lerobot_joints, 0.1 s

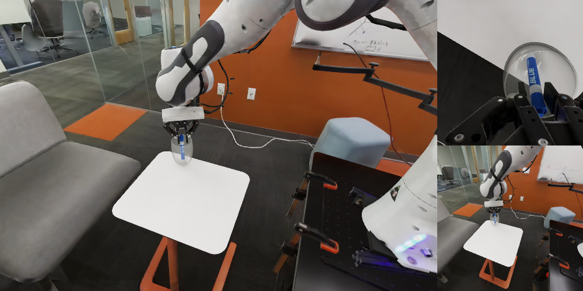R joints -2 53 -10 -87 10 138 38, 684 -121 110, -3 -1 -100, 81 59 -3, 28. Camera 309 429 593, 29 -74 -61, -91 -41 6
{"j1.pos": -1.6, "j2.pos": 53.0, "j3.pos": -9.8, "j4.pos": -86.5, "j5.pos": 9.6, "j6.pos": 137.6, "j7.pos": 37.5, "grip.pos": 32}

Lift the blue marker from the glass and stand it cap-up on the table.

{"j1.pos": -2.8, "j2.pos": 53.9, "j3.pos": -8.7, "j4.pos": -86.5, "j5.pos": 10.5, "j6.pos": 140.1, "j7.pos": 35.4, "grip.pos": 32}
